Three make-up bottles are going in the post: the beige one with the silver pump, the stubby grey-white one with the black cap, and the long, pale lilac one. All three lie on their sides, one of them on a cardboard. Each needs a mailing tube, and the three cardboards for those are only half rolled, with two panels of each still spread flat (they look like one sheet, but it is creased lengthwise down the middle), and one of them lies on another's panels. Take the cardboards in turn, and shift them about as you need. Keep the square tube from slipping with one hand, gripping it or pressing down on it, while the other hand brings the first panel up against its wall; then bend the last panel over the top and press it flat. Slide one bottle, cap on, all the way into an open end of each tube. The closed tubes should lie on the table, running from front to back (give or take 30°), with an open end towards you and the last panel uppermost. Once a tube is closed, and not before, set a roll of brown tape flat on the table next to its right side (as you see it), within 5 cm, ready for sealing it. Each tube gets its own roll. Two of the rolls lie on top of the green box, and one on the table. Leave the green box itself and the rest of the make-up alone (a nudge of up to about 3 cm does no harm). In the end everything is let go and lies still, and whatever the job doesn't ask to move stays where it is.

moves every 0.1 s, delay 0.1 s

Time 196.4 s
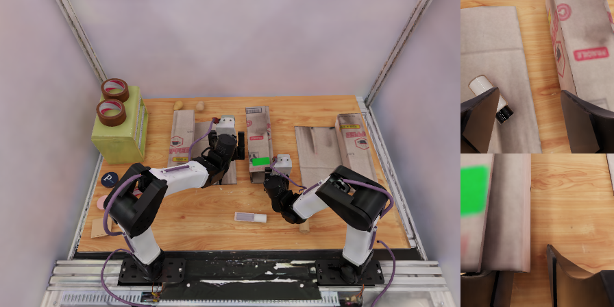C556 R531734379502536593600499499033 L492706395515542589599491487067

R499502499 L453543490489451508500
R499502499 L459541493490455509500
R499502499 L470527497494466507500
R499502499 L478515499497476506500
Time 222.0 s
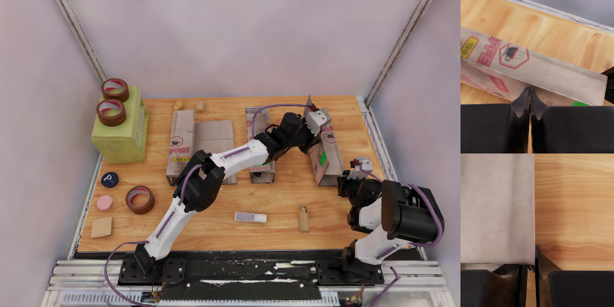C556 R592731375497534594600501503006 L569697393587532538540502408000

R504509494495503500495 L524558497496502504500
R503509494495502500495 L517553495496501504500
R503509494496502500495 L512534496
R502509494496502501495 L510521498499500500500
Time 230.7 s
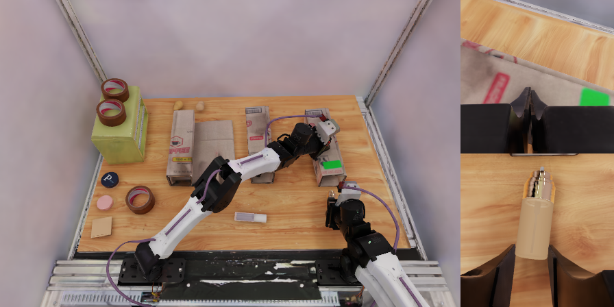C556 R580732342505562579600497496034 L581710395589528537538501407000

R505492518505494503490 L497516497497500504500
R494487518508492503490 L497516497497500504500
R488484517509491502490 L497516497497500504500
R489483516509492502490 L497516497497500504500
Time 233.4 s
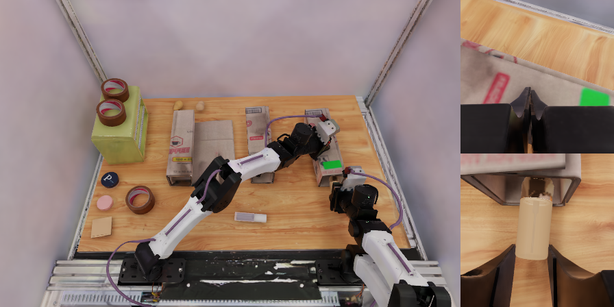C556 R583729357498555583600500502034 L581710395589528537538501407000

R499484536516500500490 L497516497497500504500
R499484535516500500490 L497516497497500504500
R498484533516500500490 L497516497497500504500
R498486529515500501490 L497516497497500504500
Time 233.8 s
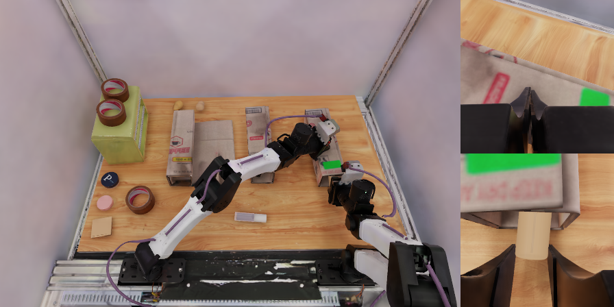C556 R584731364499551586600499502034 L581710395589528537538501407000

R497486525515500501490 L497516497497500504500
R497484523515500501490 L497516497497500504500
R497485519515500501490 L497516497497500504500
R496488516513500501490 L497516497497500504500
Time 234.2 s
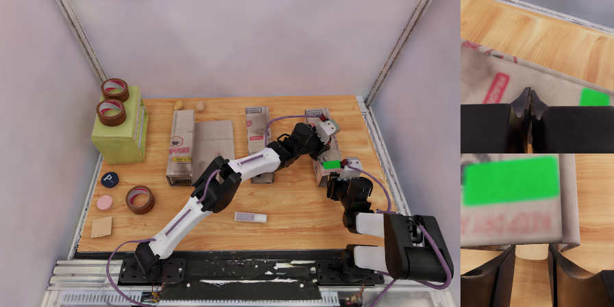C556 R584731370499545590600499502034 L581710395589528537538501407000

R496492512512500502490 L497516497497500504500
R496495509510500502490 L497516497497500504500
R496495506509500502490 L497516497497500504500
R496492505510500501490 L497516496497500504500
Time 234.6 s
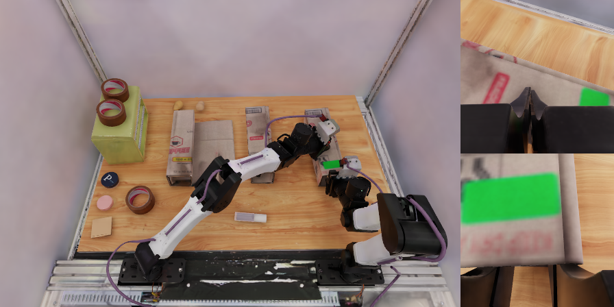C556 R584731375499538592600498502034 L581710395589528537538501408000

R496492504509500501490 L497516496497500504500
R496495503508499501490 L497516496497501504500
R495494502508499501490 L497516496497501504500
R495493501507499501490 L497516495497501504500
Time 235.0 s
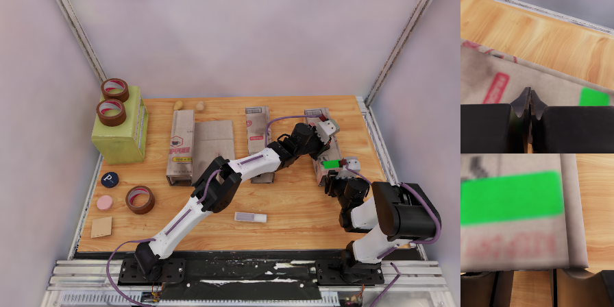C556 R584732376499535594600498502034 L581710395588528538539502408000

R495497498505499502490 L497516495496501504500
R495501496502499502490 L497516495496501505500
R495501495 L497516495496501505500
R495501495 L497516495496501505500
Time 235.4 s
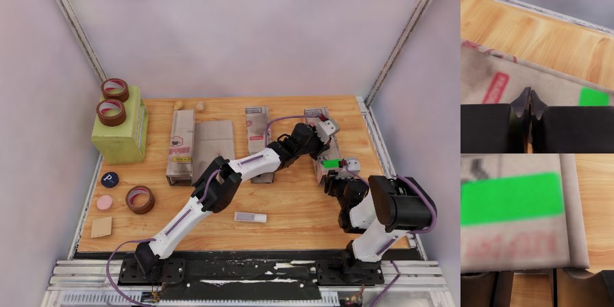C556 R584732377499532595600498502034 L581710395588527538539502408000

R495501494 L497516494496501504500
R495501494 L497516494496501504500
R495501494500499502514 L496516495496501504500
R495501494500499502511 L497516494496501504500
R495502494500499502511 L497516494496501504500
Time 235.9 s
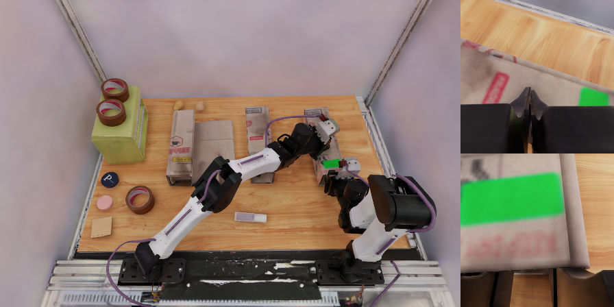C556 R583732377498532595600499502039 L581710395588527538539502408000

R497503494 L496516494496501505500
R499505495 L496516495496501505500
R500505496 L497516494496501504500
R500515488491501500500 L502499496500501497500
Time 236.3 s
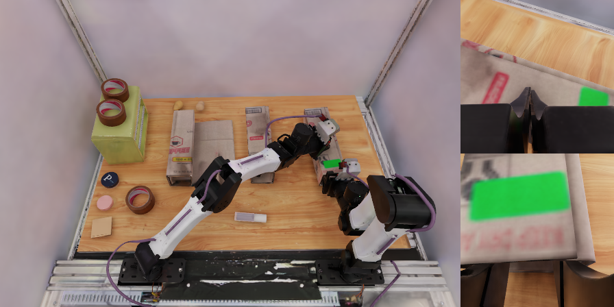C556 R583731376497530595600500503044 L581710395588527538539502408000

R500525480485500500500 L506483497502501490500
R500523475483500499500 L506475495503502487500
R500516474484500499500 L506466493505503486500
R501521466479500499500 L499458493505503488500
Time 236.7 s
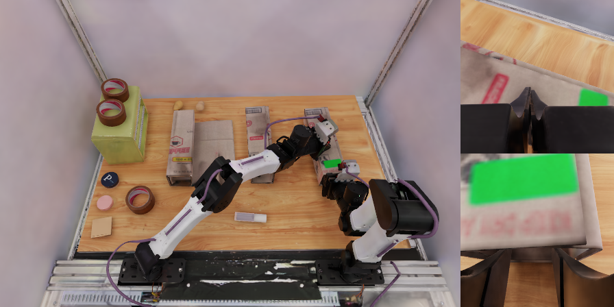C556 R582733373497536593600501503044 L582710395589522539540500408000

R500526460476500499500 L492449492504503491500
R501520458477500499500 L486443493503503493500
R502512457479500499500 L483436496504502493500
R504496467488500498500 L487436500505502492500
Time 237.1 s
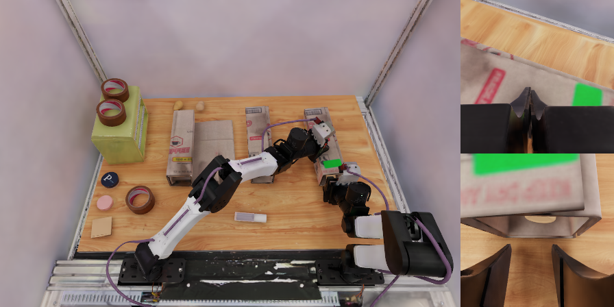C556 R582733367496545589600502503044 L580710394590521539540499408000

R505486477495501498500 L493436502507502490500
R505496484494501498500 L497436504508501489500
R505505488492501498500 L498436505508501488500
R505508492492501498500 L498435505508501488500
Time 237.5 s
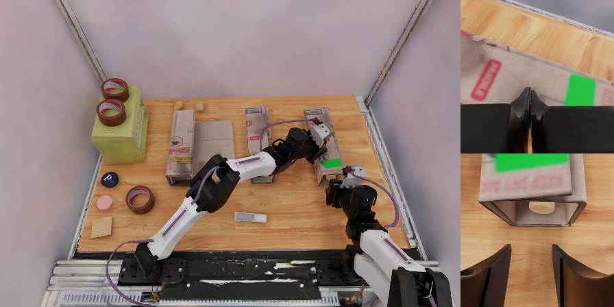C556 R581726361496544590600501504044 L578710391590524537539498408000

R505506495493501498500 L498435506508501488500
R505500499497501498500 L499436506508501488500
R505498501498500498500 L499438507509500489500
R505496502 L500444506508500490500
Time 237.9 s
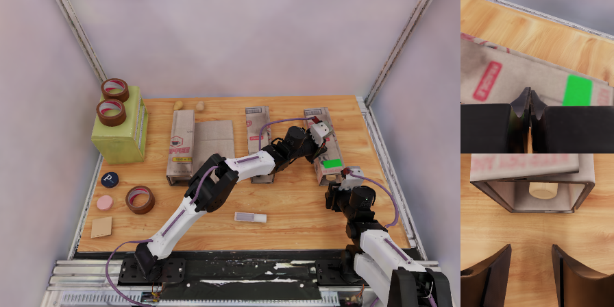C556 R581730359496550587600502504044 L577708391590524536538497407000

R504497502 L502457504507500491500
L503475502505500494500
L503493501502500498500
L502503501
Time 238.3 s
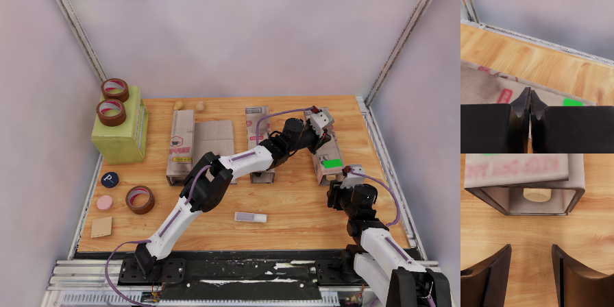C556 R583729359498551586600500503044 L577693393592512537538500407000

L502505501
L502505501
L501507501
L501510500
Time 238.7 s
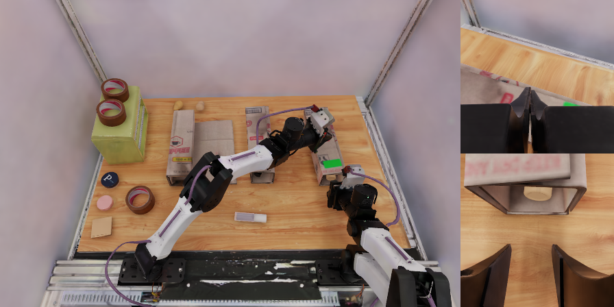C556 R583729359497551586600500503044 L577691393592511537538500407000

L500512500
L500512500
L500512500
L500510500
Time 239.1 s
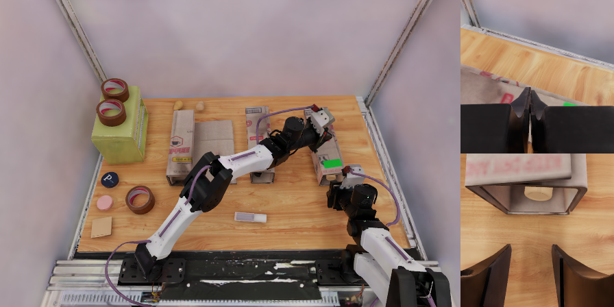C556 R582729359497551586600500504044 L577692393592511537538500407000

L501509500
L501508500
L501507500
L500504500
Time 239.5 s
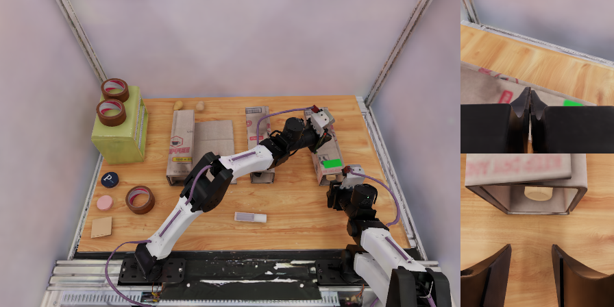C556 R582729359497551586600500504044 L577694393592513537538500407000

hold
L500498500
L500498500
L487492501501493497536
L474487502501487495536
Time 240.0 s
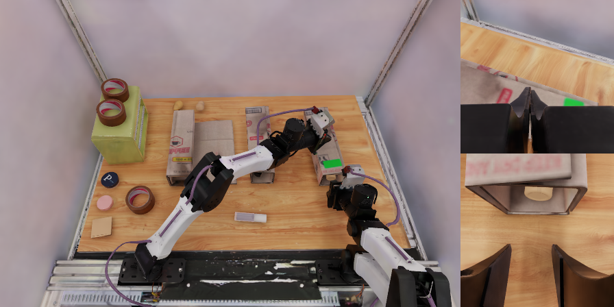C556 R582729359497551586600500504044 L577695393592513537538499407002

L450491492498482497529
L435478484497479497500
L422464477498476496500
L419457475499475495500
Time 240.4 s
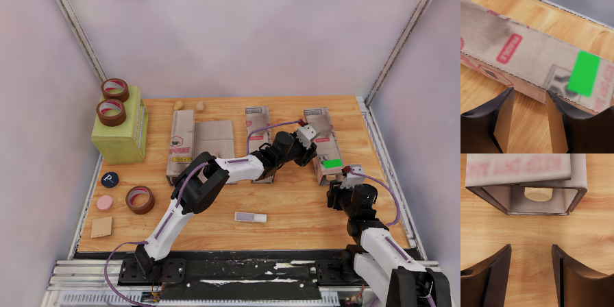C556 R583729359497551586600500504044 L562706389584525549551497414035

L416467472498475496500
L415484469496475499500
L414497469494475501500
L412502469494475503500
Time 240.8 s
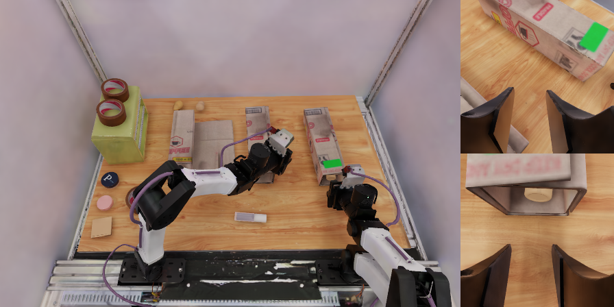C556 R583729359497551586600500504044 L536700378570528565568497427035

R494500488493500500460 L410502470493475504500
R487500476486499501460 L408504471493475505500
R469468482492490501470 L406506473492475506500
R453442489499482501500 L404511474491476507500
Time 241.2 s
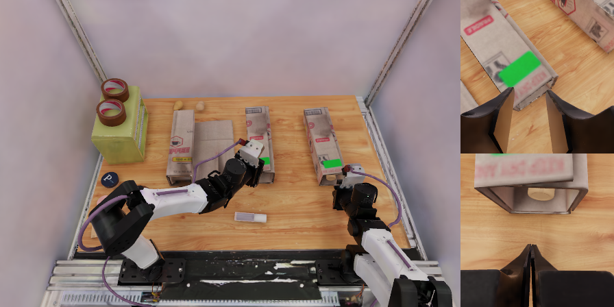C556 R580725358495552586600501505000 L511699368554534577582496443035

R438428500506474502500 L405512476491477507500
R430426507510469502500 L406512478491479507500
R426454513507464501500 L413513484493481505500
R422476518504459500500 L421515488495484503500
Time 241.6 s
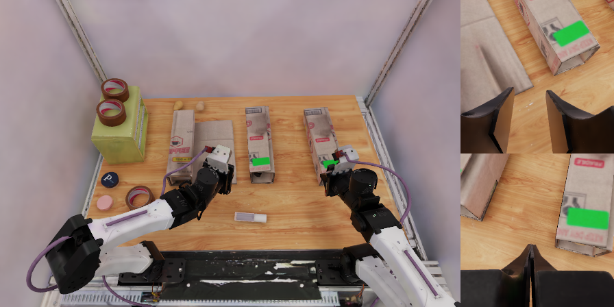C556 R564700361474539588596501528000 L489696361540538583591496458035

R422498527502456498500 L428525496497485502500
R422504533503453499500 L433531503499486501500
R426507539504452501500 L437543509500488502500
R431510540503452502500 L441549514501489502500
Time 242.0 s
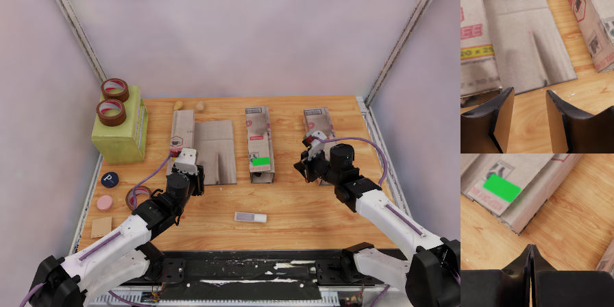C556 R543700370444543571579502561000 L465698361523537590597495477035

R436502548506456504500 L442557512498489503500
R442499554506460505500 L443560510496489504500
R455495546507470505500 L455553503494492503500
R467495533506478504500 L467545497493494502500
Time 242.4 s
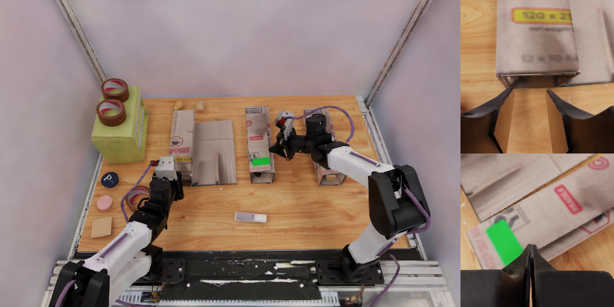C556 R523705391419541541546503589000 L440719364501546589600499500035

R482498508502486503500 L487521498
R490499495499491501500 L498502502504502500500
R495502489497494500500 L502497502505502500500
R497503489497495500500 L502499499503502500500
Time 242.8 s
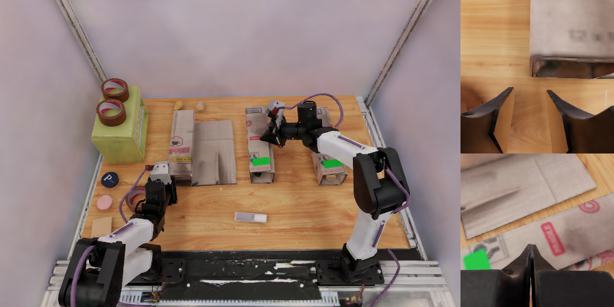C556 R517703399413537533535499593000 L434727364496551586600501504035

R497502490497496500500 L501502497
R497502490497496500500 L500504496
R497502492497497500500 L501504496
R498501494 L500501498
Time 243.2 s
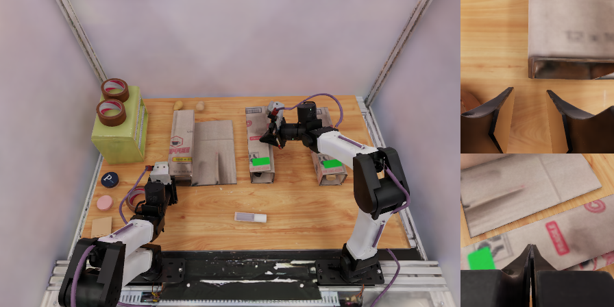C556 R517704398412537531533500594000 L435728363497550586600501503035

R499500497
L500498501
hold
hold
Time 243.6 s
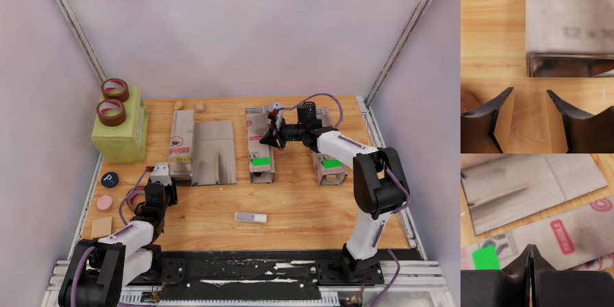C556 R517704396412538529532502595000 L435728363498549587600501502035

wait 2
L499493507504498500500
L499486514509497499500
L500487518510498499500
L502491519509499499500
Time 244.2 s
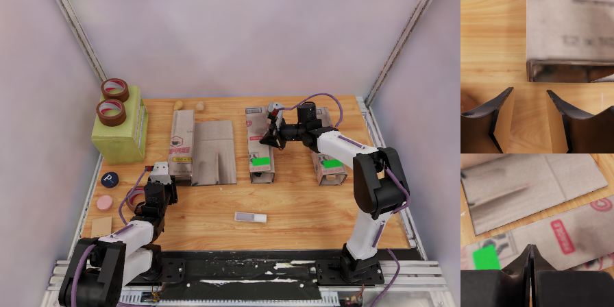C556 R517704396412538529532502595000 L435726365498546589600500502035

L501494520508499500500
L500493521508499500500
L499494522508498500500
L498493523508498500500
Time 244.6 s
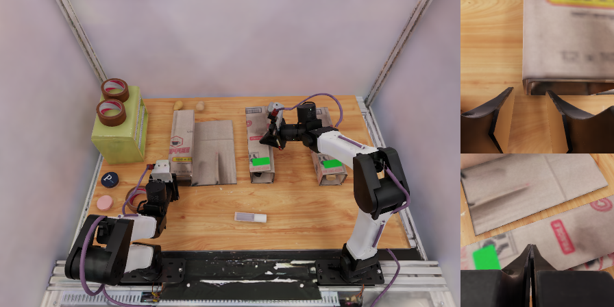C556 R517704396412538529532502595000 L435728368498544590600500502035

L498497521506498501500
L497498520504498501500
L498494518505498501500
L498491515505498500500
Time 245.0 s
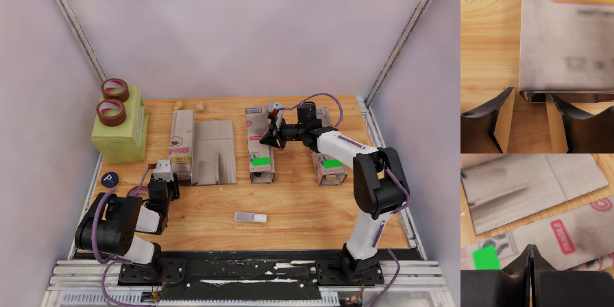C556 R517704396412538529532502595000 L435731371497544590600500503035

L499490511504499500464
L499491510503499500464
L499492509503499500477
L498495507501499501494
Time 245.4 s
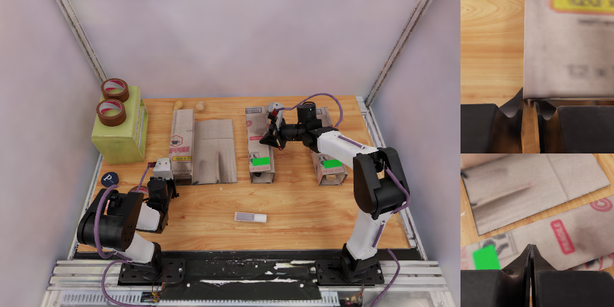C556 R517704396412538529532502595000 L435730373497542591600500503006

L498495507501499501494
L499495506501499500494
L512487507502500487494
L526478509503502475494
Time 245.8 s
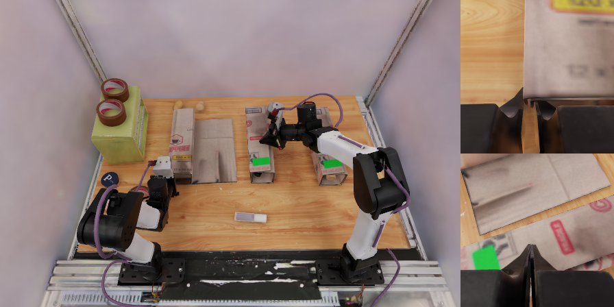C556 R517704397412538529532502595000 L435730374497542591600501503006

L531467514507503462494
L532458518511504454494
L526457520514504450494
L522456520516504449494
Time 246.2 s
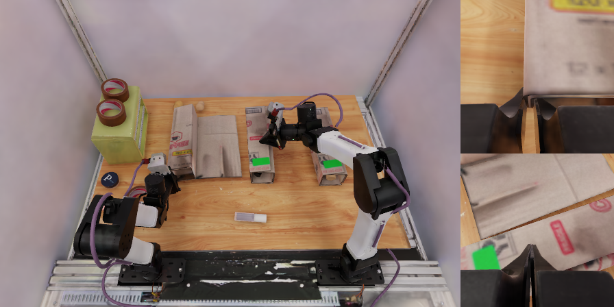C556 R517704397412538529532502595000 L439727375506542591596474505007

L516471517513503453494
L512485511510502457494
L509493506507502467494
L508498501504502476494
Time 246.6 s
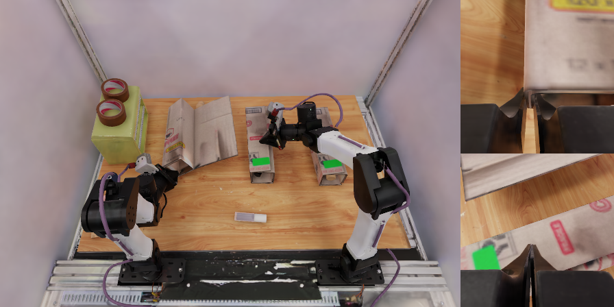C556 R517704397412538529532502595000 L438727379515534593579439509006

R491500505501504500500 L509494497503503485494
R481499510503507501500 L510492496503503490494
R460506505502506501500 L510492496502503493494
R441514497500504501500 L510493496502504494494
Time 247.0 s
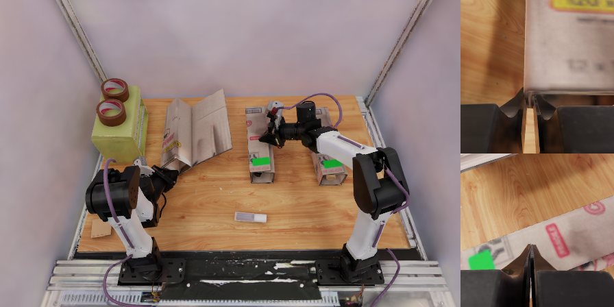C556 R515702398413536533535500594000 L438728380518531593570430510006

R433525492 L509493496503504495494
R435531495497502499500 L509493496503504495494
R442529500498503499500 L508494496502504496494
R446524504499504500500 L506494497502503497494
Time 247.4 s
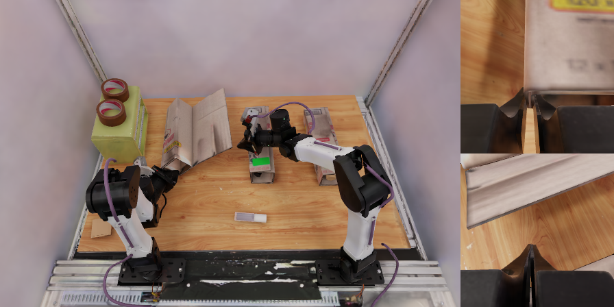C556 R494708394412537530532500595000 L439728380520530593568427509006

R449523502500503500500 L504494499502502499494
R451525499499502499500 L501495500
R460524497499500499500 L500496501
R467523494 L500496501
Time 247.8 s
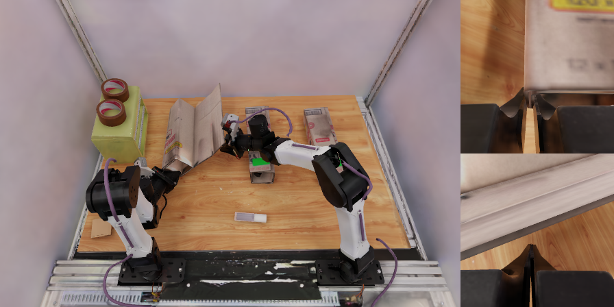C556 R479714394412537530532500595000 L440727379522529593566426508006

R481517496 L492509498497497514494
R489509500 L483523496492493526494
R492506503 L485522496491493539494
R490506504 L488521496490494547494
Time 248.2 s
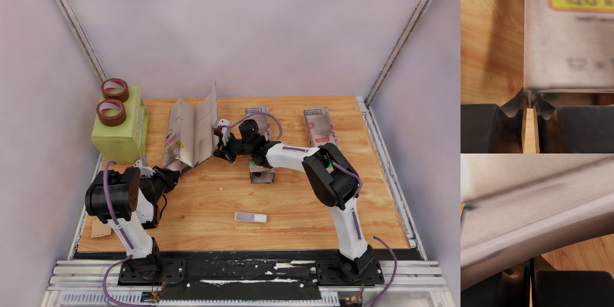C556 R474718392412538529532501595000 L440727379519531593573432508006

R487509502 L493519496490496550494
R485514500 L493519497489496551494
R485516496 L496518500490496547494
R484514495 L500517501490497543494
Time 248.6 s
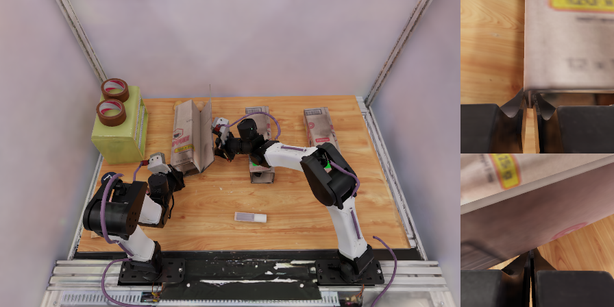C556 R473718393412538530533500595000 L444728379507537593594466506006

R487510496 L501515500491498533494
R490507498 L500514500492498524494
R492506499 L494514499493497517494
R493506500 L490514498493496512494
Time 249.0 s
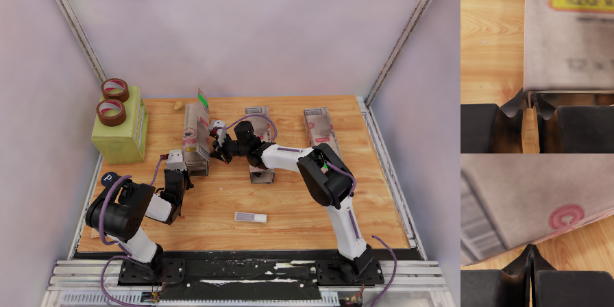C556 R471720392412538530532501595000 L449728380501539592600491503006

R506504495497498499500 L490514498494496510494
R518503491494497497500 L490514497494495508494
R520484500495498499500 L490514497494495508494
R520465509496500501500 L490514497494495507494
